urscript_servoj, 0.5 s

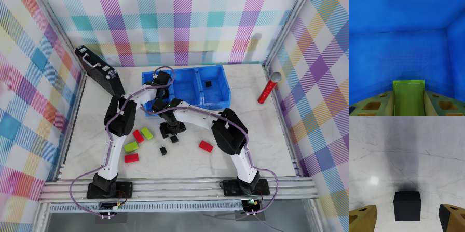R joints 52 121 95 -61 1 30, 258 18 52, 4 3 -100, 37 -93 -1, 61. L joints -27 135 103 -28 -15 -25, 524 87 22, 55 2 -84, 4 -100 1, 30. Camera -156 3 957, 49 1 -87, -2 -100 -2
servoj([0.9041, 2.1103, 1.6569, -1.0689, 0.0169, 0.5285]) # right
rq_move(90) # right
servoj([-0.4695, 2.3575, 1.8029, -0.4818, -0.2684, -0.4443]) # left
rq_move(173) # left

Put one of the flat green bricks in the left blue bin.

servoj([0.9134, 2.1068, 1.6327, -1.1061, 0.0063, 0.5498]) # right
rq_move(89) # right
servoj([-0.4462, 2.3625, 1.8051, -0.4620, -0.3037, -0.4494]) # left
rq_move(255) # left
